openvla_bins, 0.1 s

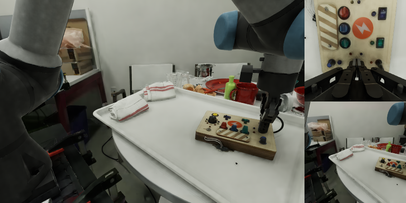R 311 67 436, 6 91 40, 50 -37 78, 1. Camera 313, -6 -91 -40

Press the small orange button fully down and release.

129 127 128 128 128 128 0
